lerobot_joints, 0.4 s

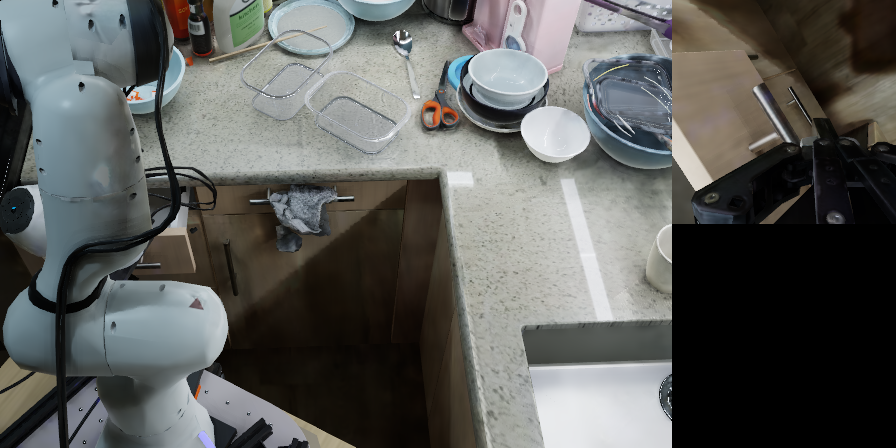R joints 28 25 19 -151 -104 152 63, 239 257 -89, 35 -10 -93, -93 7 -36, 0. Camera -286 -434 1137, 53 27 -81, 45 -89 0
{"j1.pos": 27.7, "j2.pos": 25.4, "j3.pos": 19.0, "j4.pos": -150.7, "j5.pos": -104.0, "j6.pos": 152.3, "j7.pos": 63.2, "grip.pos": 0}

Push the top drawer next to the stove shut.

{"j1.pos": 30.4, "j2.pos": 30.5, "j3.pos": 18.2, "j4.pos": -144.3, "j5.pos": -119.3, "j6.pos": 143.1, "j7.pos": 69.7, "grip.pos": 0}
